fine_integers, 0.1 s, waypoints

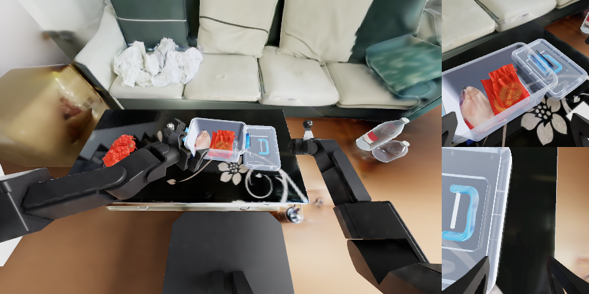R 554 -318 128, 54 6 -84, 5 -100 -4, 52. L 463 114 304, 68 -56 -49, -64 -77 0, 98. Base. Camera 217 27 696, 50 1 -86, 0 -100 -1
55355,-31766,12836,-29645,-619,-8779,5192,46263,11372,30404,23030,-8255,13557,9832,0,0,0

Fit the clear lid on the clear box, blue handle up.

55728,-32824,11719,-29865,-266,-8767,5248,46270,11515,30356,23030,-8255,13557,9998,0,0,24
